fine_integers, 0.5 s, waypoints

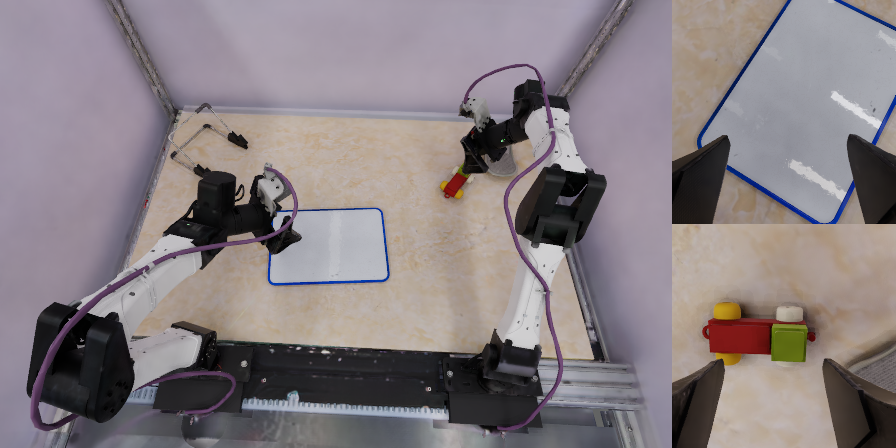R 524 -313 96, 31 49 -82, 83 -56 -3, 73. L 288 146 144, 50 -72 -49, -82 -57 1, 87. Camera -113 16 861, 49 2 -87, 5 -100 0
52365,-31304,9596,-24200,-12669,-7499,7259,28823,14608,14389,21002,-10832,12218,8721

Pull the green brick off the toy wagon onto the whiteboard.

53192,-31866,4996,-24479,-12445,-7566,5111,28854,14582,14355,20994,-10865,12215,8800
